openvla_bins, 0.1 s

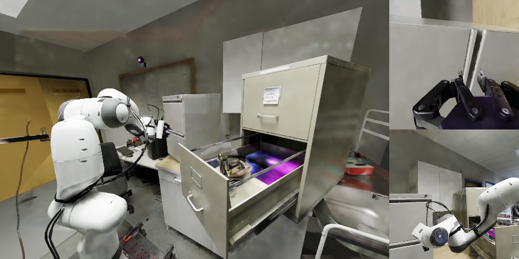R -204 18 1088, 68 11 72, -15 99 -1, 31. Camera 639, -5 -97 -24

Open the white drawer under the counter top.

128 139 128 126 129 129 111
